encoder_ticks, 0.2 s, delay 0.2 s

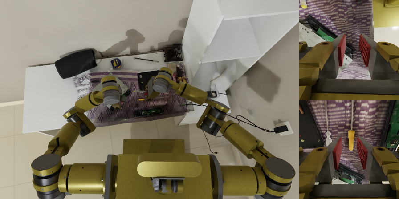R joints -41 115 -154 59 41 -86 -25, 450 66 55, -1 27 -96, -100 -8 -1, 26. L joints -128 -90 146 -113 -42 129 14, 378 216 110, 0 0 -100, -100 5 0, 22. Camera 50 51 1241, 30 0 -95, 1 -100 1
1580,3353,291,2715,2515,1069,1762,26,587,1022,3706,757,1573,3516,2212,22

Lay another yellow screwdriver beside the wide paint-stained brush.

1567,3353,274,2714,2510,1089,1767,27,587,1022,3706,757,1573,3516,2212,24
